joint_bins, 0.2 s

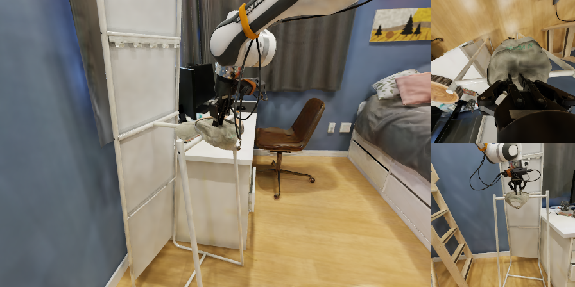R joints 10 17 1 -101 6 132 -23, 685 154 288, 22 14 -97, -53 85 0, 26. Camera 11 470 519, 84 -38 -39, -42 -91 -2

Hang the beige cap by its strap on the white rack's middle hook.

127 122 129 125 132 130 125 0
